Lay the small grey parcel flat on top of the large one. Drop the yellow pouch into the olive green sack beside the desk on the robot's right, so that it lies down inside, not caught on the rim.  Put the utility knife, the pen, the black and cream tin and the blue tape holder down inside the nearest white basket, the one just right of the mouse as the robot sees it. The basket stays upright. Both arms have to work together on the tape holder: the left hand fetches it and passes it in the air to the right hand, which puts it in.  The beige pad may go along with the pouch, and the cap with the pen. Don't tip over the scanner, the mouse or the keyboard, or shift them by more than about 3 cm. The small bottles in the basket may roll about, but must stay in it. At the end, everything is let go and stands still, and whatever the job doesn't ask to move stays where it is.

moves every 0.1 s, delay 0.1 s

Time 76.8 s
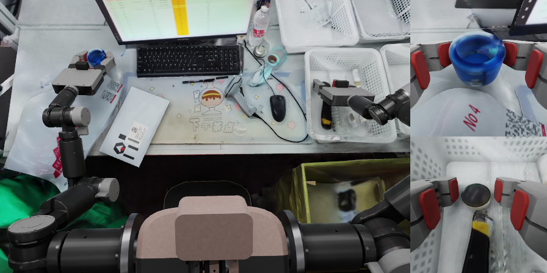C576 R626774378502579562600500496066e635643284 L390762402506555584600500492060e403728263

hold
hold
hold
hold
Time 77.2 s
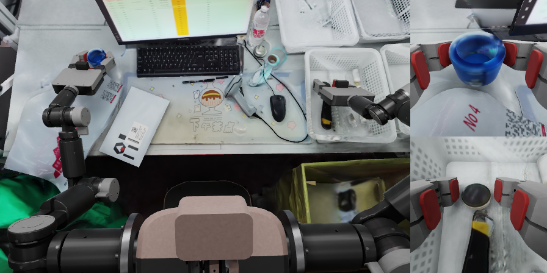C576 R626774378502579562600500496067e635643284 L390762402506555584600500492060e403728263

hold
hold
hold
hold
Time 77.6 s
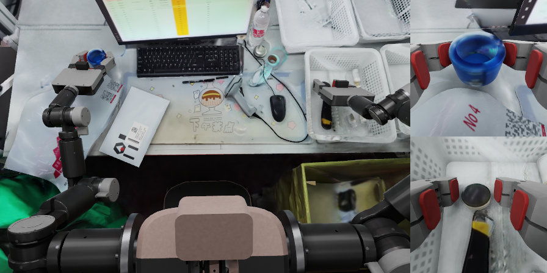C576 R626774378502579562600500496066e635643284 L390762402506555584600500492060e403728263

hold
hold
hold
hold
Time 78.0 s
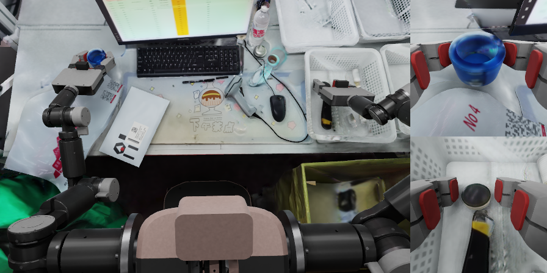C576 R626774378502579562600500496065e635643284 L390762402506555584600500492060e403728263

hold
hold
hold
hold
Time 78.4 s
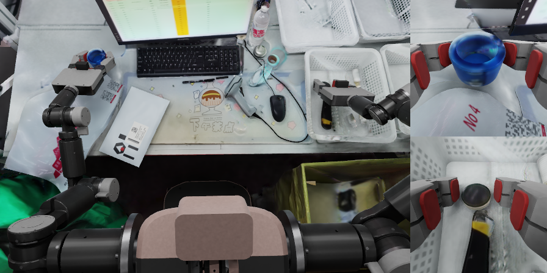C576 R626774378502579562600500496067e635643284 L390762402506555584600500492060e403728263

hold
hold
hold
hold
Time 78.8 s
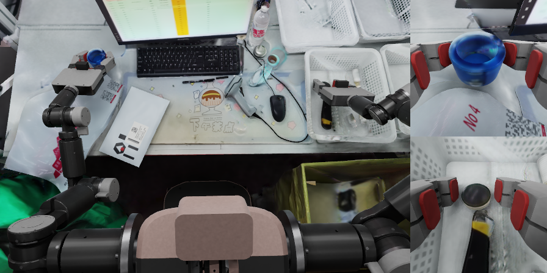C576 R626774378502579562600500496065e635643284 L390762402506555584600500492060e403728263

hold
hold
hold
hold
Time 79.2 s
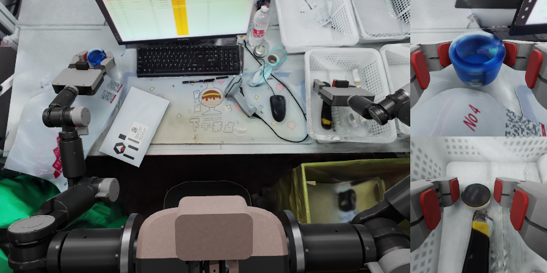C576 R626774378502579562600500496067e635643284 L390762402506555584600500492060e403728263

hold
hold
hold
hold
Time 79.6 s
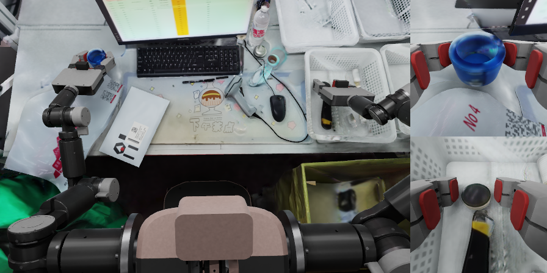C576 R626774378502579562600500496066e635643284 L390762402506555584600500492060e403728263

hold
hold
hold
hold
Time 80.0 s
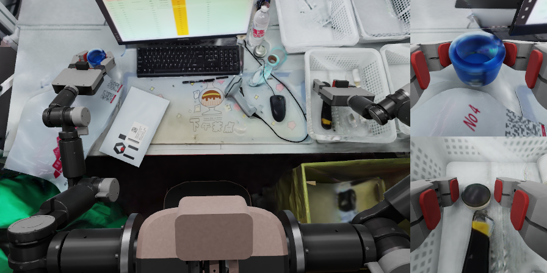C576 R626774378502579562600500496067e635643284 L390762402506555584600500492060e403728263

hold
hold
hold
hold
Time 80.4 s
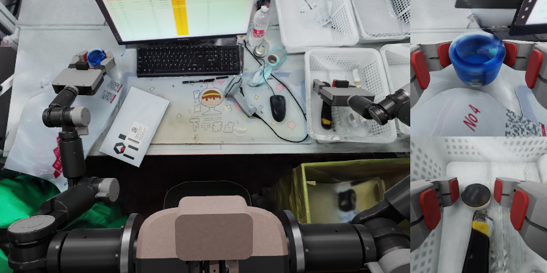C576 R626774378502579562600500496066e635643284 L390762402506555584600500492060e403728263

hold
hold
hold
hold
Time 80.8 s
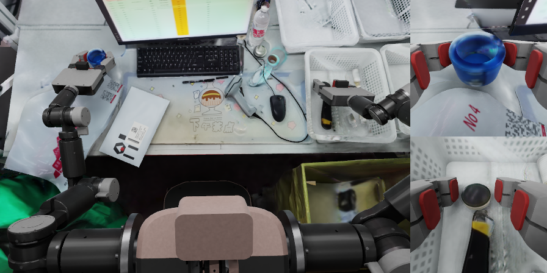C576 R626774378502579562600500496066e635643284 L390762402506555584600500492060e403728263

hold
hold
hold
hold
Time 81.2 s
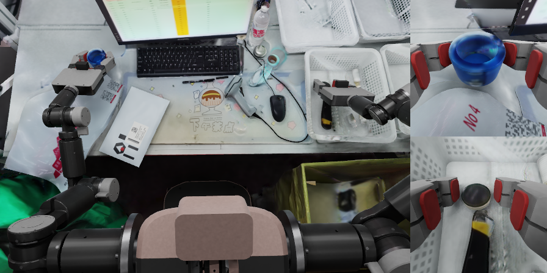C576 R626774378502579562600500496067e635643284 L390762402506555584600500492060e403728263

hold
hold
hold
hold
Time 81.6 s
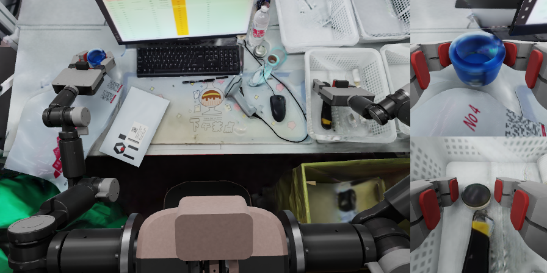C576 R626774378502579562600500496065e635643284 L390762402506555584600500492060e403728263

hold
hold
hold
hold
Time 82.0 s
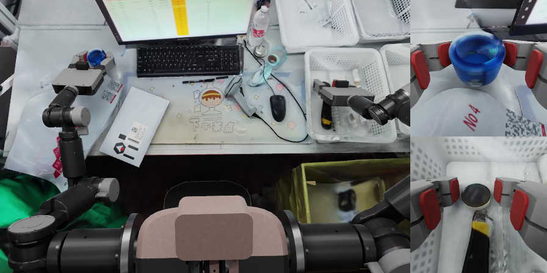C576 R626774378502579562600500496067e635643284 L390762402506555584600500492060e403728263

hold
hold
hold
hold
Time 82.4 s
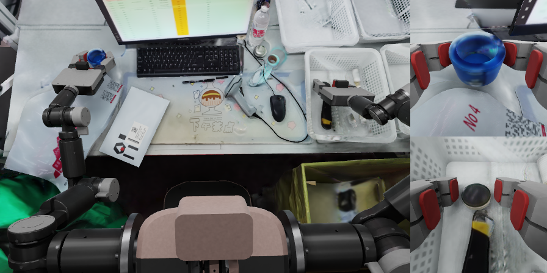C576 R626774378502579562600500496065e635643284 L390762402506555584600500492060e403728263

hold
hold
R501480497498499500500 L515489494500501493500
R502460494495498500500 L530478487500502486500
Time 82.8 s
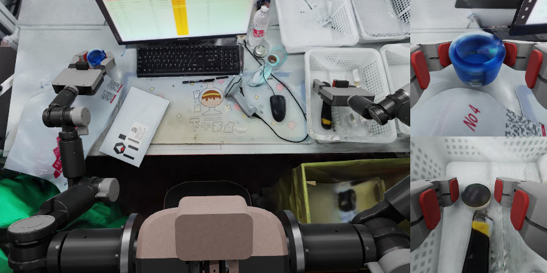C576 R627773376503581559600498497067e639643280 L393761401509555583600496492060e404728263

R501449496495498502500e536502464 L536473484500502482500
R500446496495498502500 L539470484500502481500
R492448494497495502505 L540470484499502482500
R483451493500492502500 L541472483499503481500
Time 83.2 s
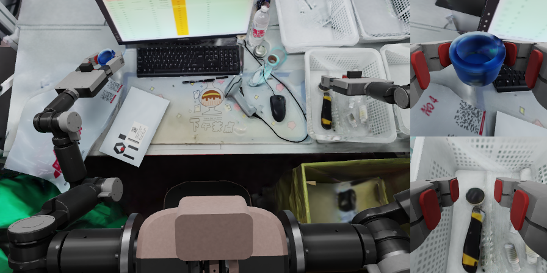C576 R625751374498585553600500503070e651643268 L410749394526550582594469488060e408728263

R467467492506489503508 L542475483498504480500
R454481493511486504509 L544479482497504480500
R447488490512485505510 L544484482496505481500
R447492490513485505508e523534480 L545489482494506481500
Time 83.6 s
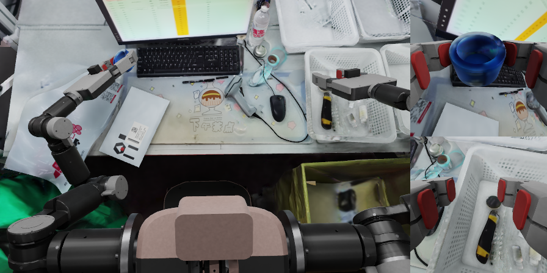C576 R608740370482576562597504523081e659647258 L430739387546542578580442484060e412727263

R447492490514485505510e520539483 L544494482493506482500
R447493489513485506507 L544497483493507482500
R447495489512485506509 L544499483492508482500
R449496489511487506506 L543500483492508483500
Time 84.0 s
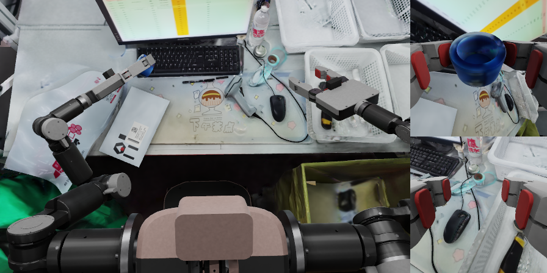C576 R582735365459558570588504548097e666660253 L452738378567533567555418484060e415727263

R450497488511488506506 L544499483492508483500
R449497488511487506505 L544500482492508482500
R449500487510488506505 L544500483492507482500e501503495
R450503486509489506500e492513519 L544501483491507483500e500503496
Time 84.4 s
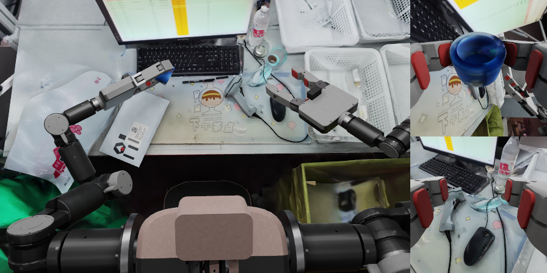C576 R560733360440541569577503564104e664666258 L472736372581519555529405489060e416726263

R449506484509489507500 L544502482491508483500
R449506483508490508500 L544502482492508482500
R449505484508490508500 L538501484493507484500
R448505484508490509500e464507550 L532502487494506487500
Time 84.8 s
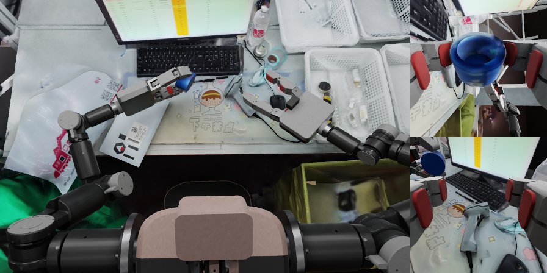C576 R538733354426522564566502575105e652669274 L490738364590502544503400499060e417727263

R448505483507490509500e443499564 L517500494497503494500
R446505483508489508500 L504501498
R450507482507490506500
R455507484506491505500
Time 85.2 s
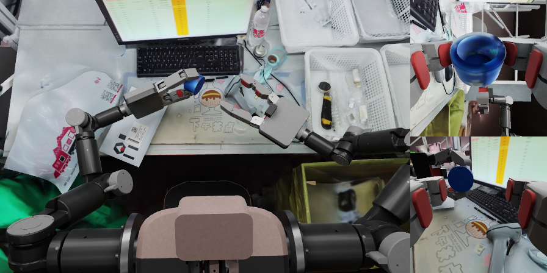C576 R520734348418507557557502582106e627670292 L493738364591500542500400500060e417726263

R472503489504494502500
R490505493502497498500e471503502 Le495502499
R499502498 Le495502499
hold
